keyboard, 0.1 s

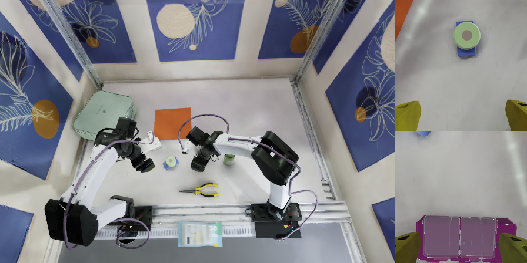R -20 934 396, -27 96 11, 33 -1 94, 66. L -226 820 360, 32 93 17, 50 -1 -87, 71. Camera 959, -2 86 51, 100 3 0

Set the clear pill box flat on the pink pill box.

R> z7
